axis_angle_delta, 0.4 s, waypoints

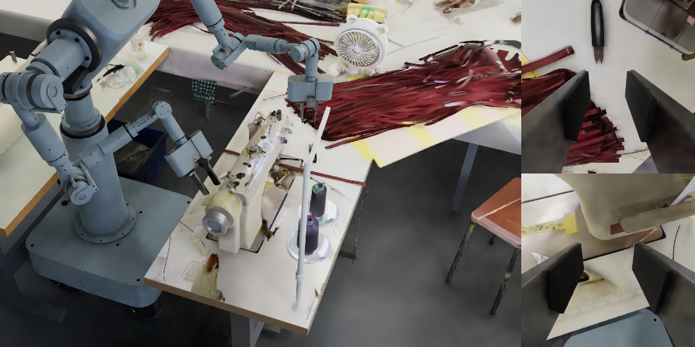R 334 -54 98, 60 -16 -78, -27 -96 -1, 50. L 534 375 130, 0 -1 -100, -91 -42 0, 36. Camera 1050 -1428 1620, -26 68 -69, 93 36 0

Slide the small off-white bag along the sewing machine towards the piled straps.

right position: -0.6 -1.9 0.8; rotation: 0.26 0.91 -0.32 0.8; gripper: 5.0
left position: 0.0 0.0 0.0; gripper: 3.6
